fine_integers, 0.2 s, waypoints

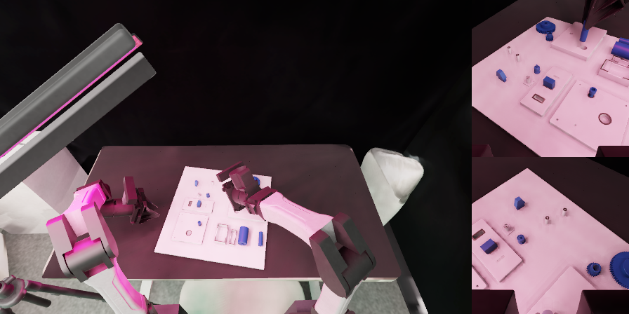R 370 0 91, 60 38 -71, 55 -83 1, 13. L 347 286 76, 33 -82 -48, -93 -38 0, 28. Camera -89 2 882, 65 -1 -76, -3 -100 -1
37037,49,9058,-26043,-7877,-10859,1306,34686,28596,7553,19046,-12804,11305,2833

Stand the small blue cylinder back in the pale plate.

36627,-655,7947,-26367,-7916,-10140,0,34662,28599,7542,19046,-12830,11300,2858
